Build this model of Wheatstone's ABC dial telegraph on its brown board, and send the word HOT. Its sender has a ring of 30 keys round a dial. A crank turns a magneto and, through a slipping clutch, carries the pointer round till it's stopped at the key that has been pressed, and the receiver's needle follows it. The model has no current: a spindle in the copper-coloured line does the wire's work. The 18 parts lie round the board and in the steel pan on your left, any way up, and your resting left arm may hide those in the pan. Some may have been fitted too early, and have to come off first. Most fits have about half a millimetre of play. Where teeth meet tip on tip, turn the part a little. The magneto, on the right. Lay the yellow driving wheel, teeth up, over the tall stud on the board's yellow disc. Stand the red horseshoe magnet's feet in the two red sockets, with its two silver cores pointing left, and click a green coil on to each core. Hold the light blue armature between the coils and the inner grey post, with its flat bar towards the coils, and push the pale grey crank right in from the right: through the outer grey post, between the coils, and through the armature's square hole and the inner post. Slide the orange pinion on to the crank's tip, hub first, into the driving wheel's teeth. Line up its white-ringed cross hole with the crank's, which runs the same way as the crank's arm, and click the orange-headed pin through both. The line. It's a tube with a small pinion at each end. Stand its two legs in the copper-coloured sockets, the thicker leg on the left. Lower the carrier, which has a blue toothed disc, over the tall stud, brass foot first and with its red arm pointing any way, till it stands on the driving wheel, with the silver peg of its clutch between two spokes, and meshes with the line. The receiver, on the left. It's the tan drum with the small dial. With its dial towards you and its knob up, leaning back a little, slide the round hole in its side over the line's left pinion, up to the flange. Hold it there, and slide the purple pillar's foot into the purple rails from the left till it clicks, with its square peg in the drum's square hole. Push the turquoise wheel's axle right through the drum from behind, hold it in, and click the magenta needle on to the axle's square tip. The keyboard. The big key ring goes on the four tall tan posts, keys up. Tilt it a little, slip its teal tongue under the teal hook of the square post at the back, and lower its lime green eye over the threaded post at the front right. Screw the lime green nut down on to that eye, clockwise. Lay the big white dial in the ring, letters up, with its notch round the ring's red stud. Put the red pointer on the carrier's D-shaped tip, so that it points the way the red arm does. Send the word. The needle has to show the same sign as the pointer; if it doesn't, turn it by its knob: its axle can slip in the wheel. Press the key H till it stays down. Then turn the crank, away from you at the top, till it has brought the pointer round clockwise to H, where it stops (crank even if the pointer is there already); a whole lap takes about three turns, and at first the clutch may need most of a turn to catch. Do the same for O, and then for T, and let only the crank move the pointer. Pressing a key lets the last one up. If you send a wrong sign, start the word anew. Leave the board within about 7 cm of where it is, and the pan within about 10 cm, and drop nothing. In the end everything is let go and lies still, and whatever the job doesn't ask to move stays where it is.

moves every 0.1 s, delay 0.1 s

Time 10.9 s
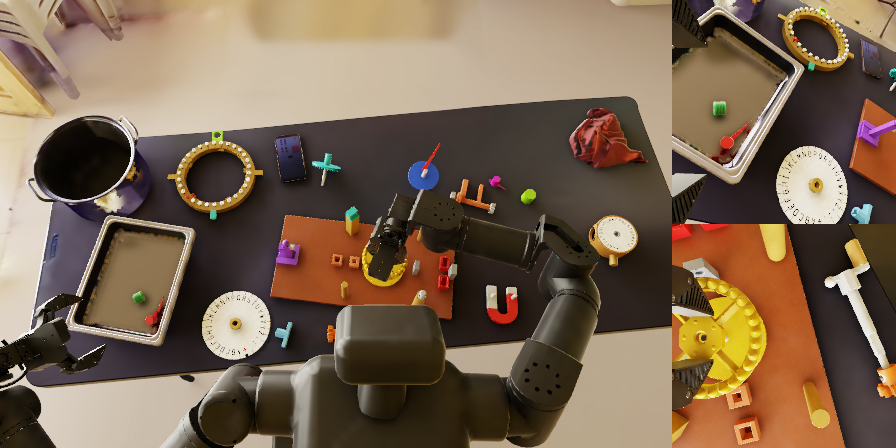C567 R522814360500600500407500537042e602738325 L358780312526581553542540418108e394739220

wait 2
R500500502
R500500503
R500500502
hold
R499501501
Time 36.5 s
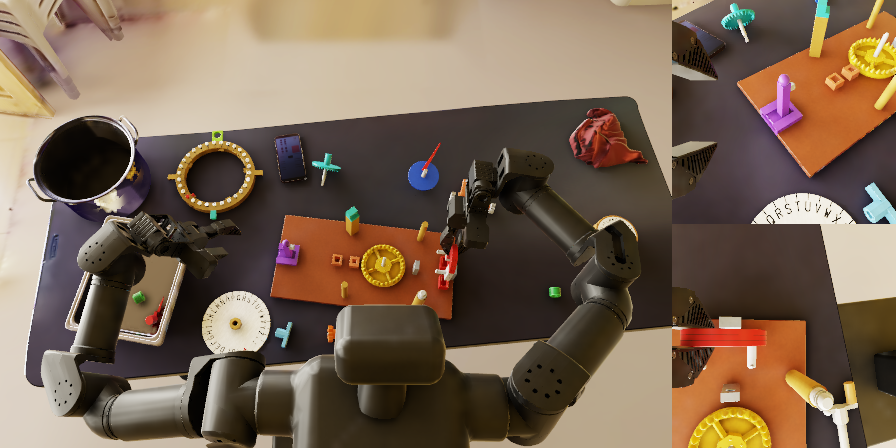C567 R564808362496597475401499513014e615731320 L425795364543583534443555439060e382743268

R500523497e494501504
R499513498e497497504
R502503500
hold
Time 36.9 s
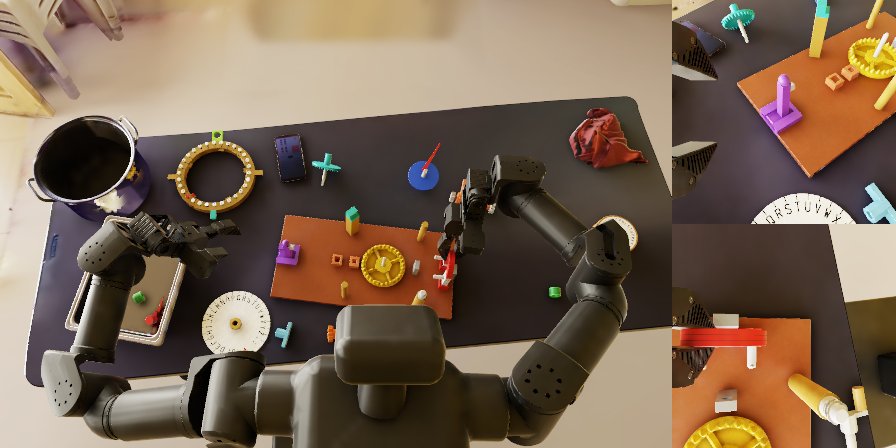C567 R564816361496597474401500513014e613732321 L425795364543583534443555439060e382743268

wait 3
R499501500
R499502500500499499490
R500503500
R501504500
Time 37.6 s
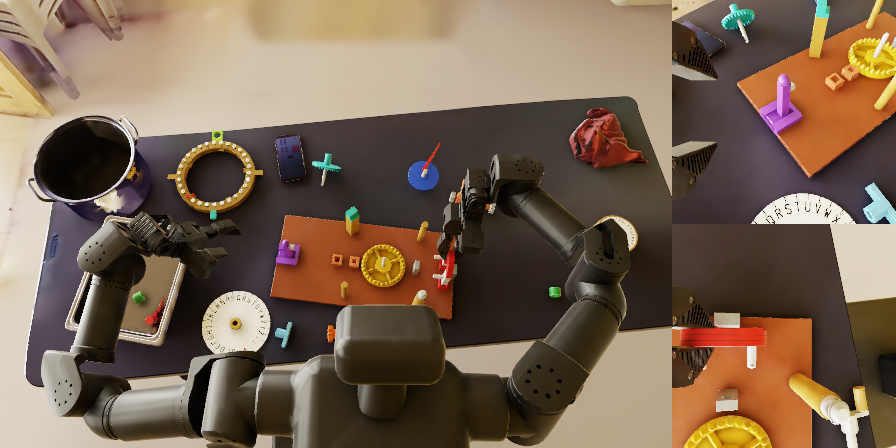C567 R563816362497597474401500512014e613732321 L425795364543583534443555439060e382743268

R501505500e500494502
R500505499e500493502
R501503500
R501503500
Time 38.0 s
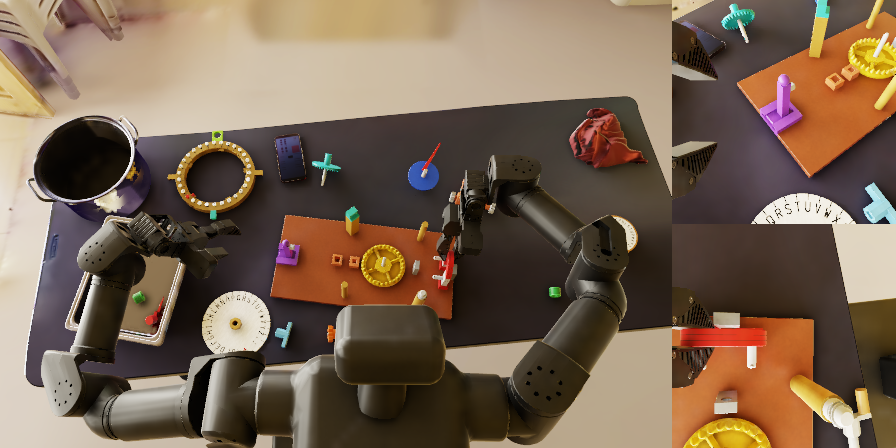C567 R563817362497597474401500512014e612731322 L425795364543583534443555439060e382743268

R500504500
R500505500
R500504500
R500504500
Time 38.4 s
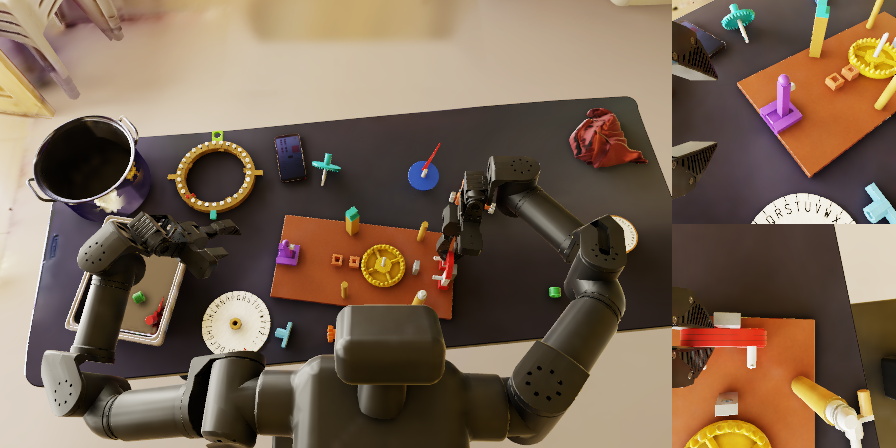C567 R564819362497597474401501512014e612731322 L425795364543583534443555439060e382743268

R500504500
R500505500e500497501
R500503500e501496501
R501501500
